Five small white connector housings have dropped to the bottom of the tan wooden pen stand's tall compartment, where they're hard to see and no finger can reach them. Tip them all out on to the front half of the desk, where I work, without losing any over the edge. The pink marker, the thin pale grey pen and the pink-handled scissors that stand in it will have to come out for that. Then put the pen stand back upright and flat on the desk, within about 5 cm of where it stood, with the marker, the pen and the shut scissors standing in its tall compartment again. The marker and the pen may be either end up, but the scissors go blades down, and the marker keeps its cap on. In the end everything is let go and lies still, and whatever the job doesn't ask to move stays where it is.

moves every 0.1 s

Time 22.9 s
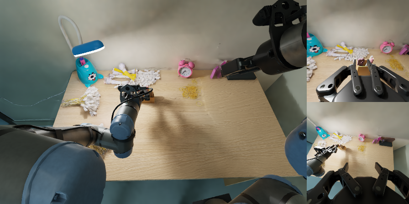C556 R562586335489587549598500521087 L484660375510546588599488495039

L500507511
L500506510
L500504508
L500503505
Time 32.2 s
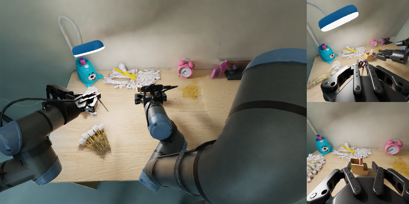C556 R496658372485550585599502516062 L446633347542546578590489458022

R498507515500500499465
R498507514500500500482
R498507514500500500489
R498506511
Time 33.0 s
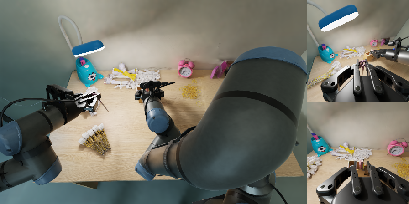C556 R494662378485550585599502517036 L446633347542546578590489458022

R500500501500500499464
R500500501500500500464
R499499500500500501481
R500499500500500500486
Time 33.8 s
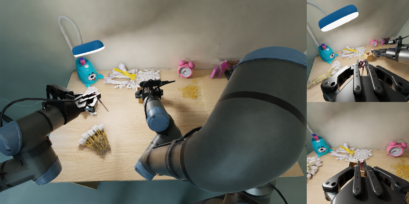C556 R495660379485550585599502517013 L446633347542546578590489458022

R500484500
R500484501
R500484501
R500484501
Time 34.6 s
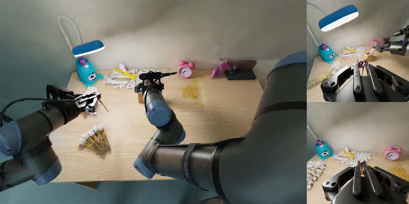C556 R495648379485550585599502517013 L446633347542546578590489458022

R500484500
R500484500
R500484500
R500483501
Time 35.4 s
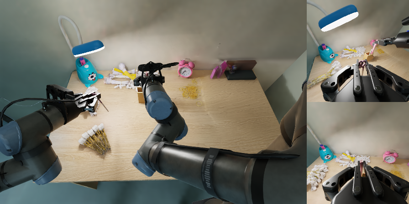C556 R495637379485551585599501517013 L446633347542546578590489458022

R502484501487500498490
R502484502483500497490
R502484502482500497490
R504486498481500497490
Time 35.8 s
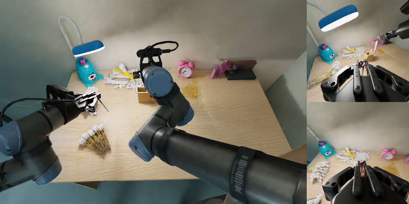C556 R495632379487568573599501517013 L446633347542546578590489458022

R507487495479500497490
R510489492478500497490
R509488492477500497490
R509488492477500497490
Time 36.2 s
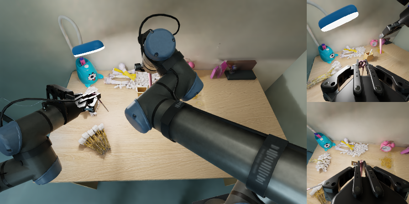C556 R498628376490586551599501516013 L446633347542546578590489458022

R509488492478500497490
R506493495486500498490
R503497498494500499490
hold
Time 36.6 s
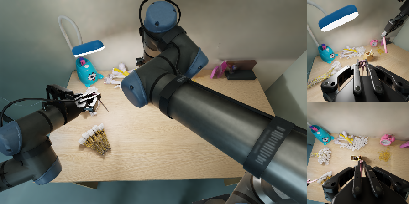C556 R500625375492593537599502516013 L446633347542546578590489458022

hold
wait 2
R505517499494500498490
R516559494480500494490
R533607481461501490490
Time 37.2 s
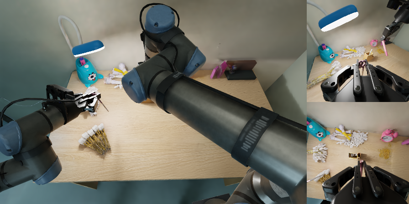C556 R504638373497597522599499516013 L446633347542546578590489458022

R548634465447505490490
R553629451443509494490
R546602450449512498490
R530563462465510500490
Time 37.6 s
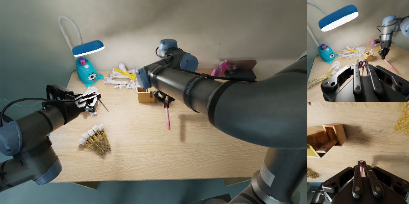C556 R521680358503591458600499506013 L446633347542546578590489458022

R513526482483506500490
R503506495496502500490
hold
hold
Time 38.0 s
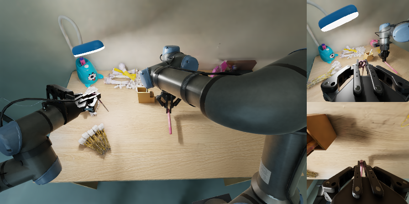C556 R523684355502587450600500503013 L446633347542546578590489458022

hold
hold
R500505500
R500510500
R500510500
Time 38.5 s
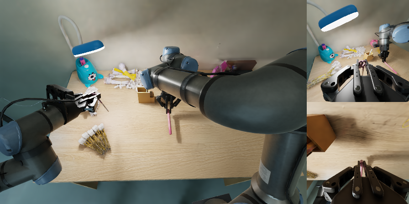C556 R523686355502587450600500503013 L446633347542546578590489458022

R501510499
R501510500
R501512500
R500508500
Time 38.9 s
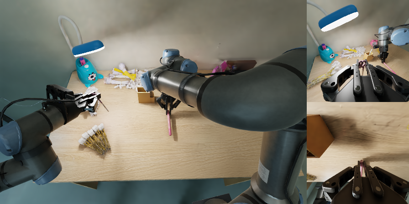C556 R523689355502587450600500503013 L446633347542546578590489458022

R500506499
R500506499
R500506499
R500504500
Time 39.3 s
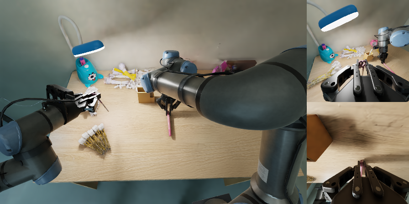C556 R523691355502587450600500503013 L446633347542546578590489458022

R500502500500500500518
R500502500500500500518
R500501500500500500518
R500501499499500500510
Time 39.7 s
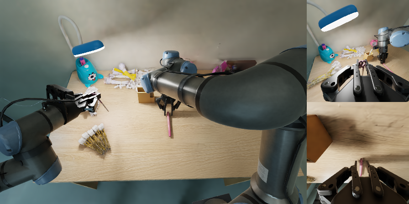C556 R523691355502587450600500503031 L446633347542546578590489458022

R500497500503500500518
R500493500508500500519
R500489501512500500518
R499488501512500501505
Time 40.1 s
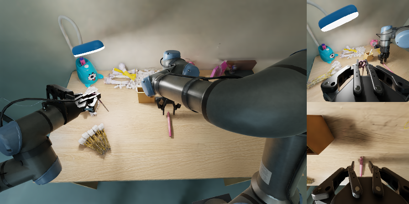C556 R523689355502590457600499503050 L446633347542546578590489458022

R499488501511500501500
R499488501511500501500
R499493501507499500500
R499496501503499500500
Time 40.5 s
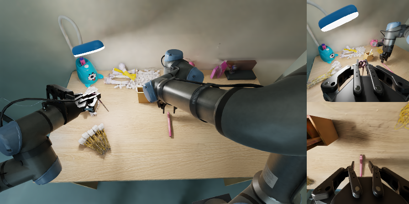C556 R523686355501595469600500503050 L446633347542546578590489458022

hold
hold
hold
hold
R495496503506500501500
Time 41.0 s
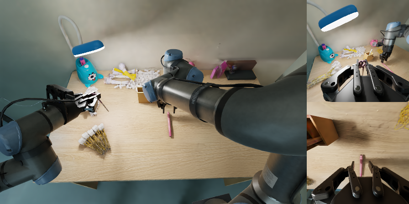C556 R523685355501595469600500503050 L446633347542546578590489458022

R492492505511500502500
R490489507516500502500
R490489507515500502500
R490489508515499502500
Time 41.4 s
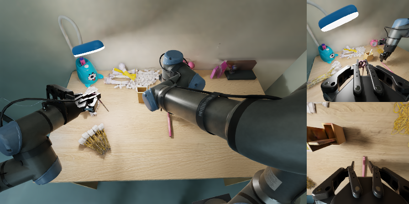C556 R519682358498599486600502504050 L446633347542546578590489458022

R490489508515499502500
R490489507516499502500
R490489507516500502500
R490489507515500502500
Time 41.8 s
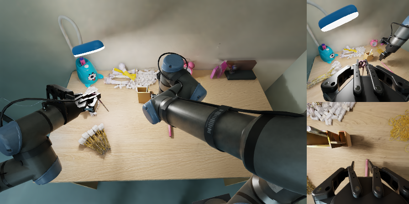C556 R516678361496600506600504506050 L446633347542546578590489458022

R490489508515500502500
R490489507515499502500
R490488507516499503500
R490488507515499503500
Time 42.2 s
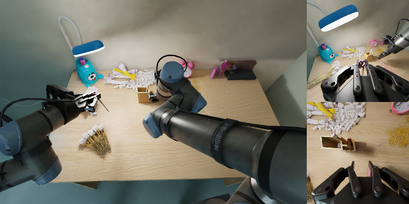C556 R512675363493597522600506507050 L446633347542546578590489458022

R491488507515500503500
R491489507515500502500
R490488507516500502500
R490488507515500502500
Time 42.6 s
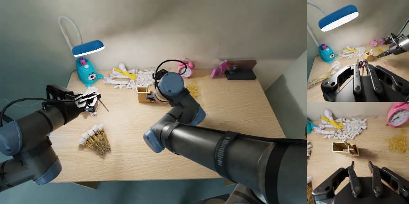C556 R509671366490591541599507509050 L446633347542546578590489458022

R490488507515500502500
R490489507515499502500
R490489507516499502500
R491489507515499502500
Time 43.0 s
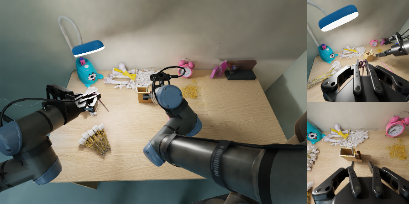C556 R504666369486579559599508512050 L446633347542546578590489458022

R491489507515500502500
R490489507515500502500
R490489507515499502500
R490489507515499502500
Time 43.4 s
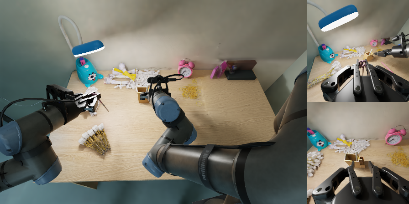C556 R501661372484566573599509514050 L446633347542546578590489458022

R491489507515499502500
R491489506515500502500
R491489506515500502500
R494493504510500501500
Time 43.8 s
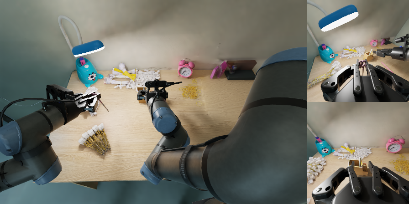C556 R497657374482551584598509516050 L446633347542546578590489458022

R498498501504500501500
hold
hold
hold
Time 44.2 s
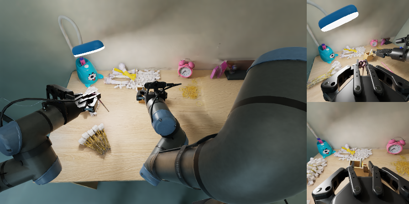C556 R497657374481550585598509516050 L446633347542546578590489458022

hold
R500503505500500500480
R498505510500499500480
R496507514500499500480
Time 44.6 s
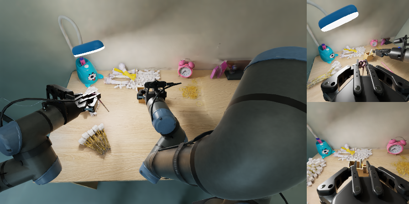C556 R496658376481550585598509517032 L446633347542546578590489458022

R496507514
R497508514
R497508514
R497506511
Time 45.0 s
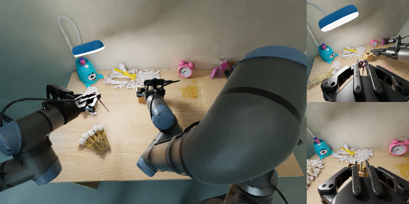C556 R495661381481550584598509517030 L446633347542546578590489458022

R497505508
R499503504
R499502503
R499500501500500500470
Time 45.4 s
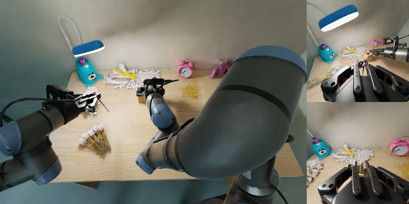C556 R495662382481550584598509517030 L446633347542546578590489458022

R499500501500500500470
R500500501500500500470
R500500501501500500487
R499500500501500500492
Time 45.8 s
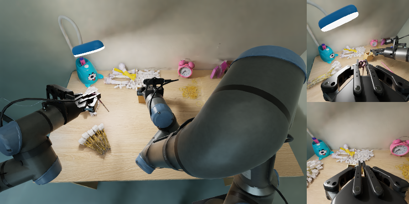C556 R495662383481549585598509517008 L446633347542546578590489458022

R499500500500500500492
R500495500500500500492
R501489500
R502484500
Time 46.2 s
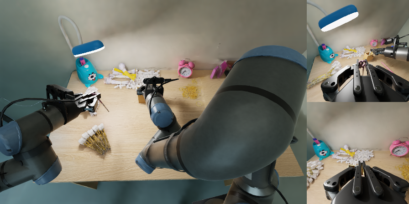C556 R495660383481549585598509517008 L446633347542546578590489458022

R502483500
R502484500
R502485500
R502484501
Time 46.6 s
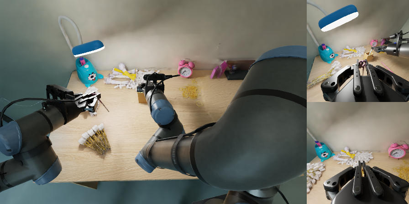C556 R495655382481549585598509517008 L446633347542546578590489458022

R502484501
R502483501
R502484500
R502484501
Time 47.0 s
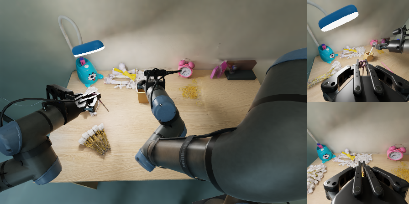C556 R496649383481549585598509517008 L446633347542546578590489458022

R502484501
R501484501
R501483500
R501484500
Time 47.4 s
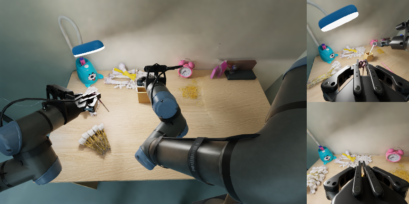C556 R496644383481550585598509517008 L446633347542546578590489458022

R502484500
R502484501
R502483501
R502484501493499499492
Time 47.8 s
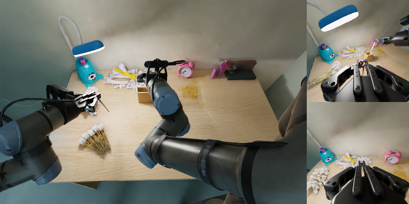C556 R497638383481549585598509517008 L446633347542546578590489458022

R502485501487498498492
R502483502483498498492
R501484502483499497492
R504485498481499497492
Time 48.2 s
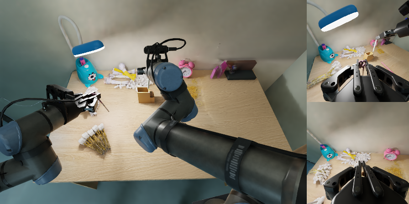C556 R498632383481567572598509517008 L446633347542546578590489458022

R507487495479498497492
R509488492478498497492
R509488493478498496492
R509488493478498496492
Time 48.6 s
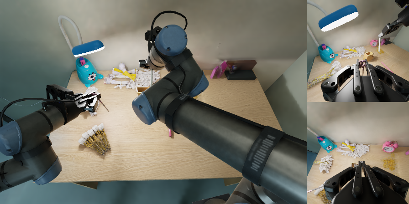C556 R501628380484585550598509517008 L446633347542546578590489458022

R509488493478498497492
R505494496486499498492
R502498499494499499492
hold
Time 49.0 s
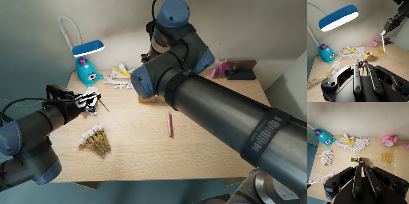C556 R502626379485592535598509517008 L446633347542546578590489458022

hold
hold
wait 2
R504511500497500498492
R515539496488501495492
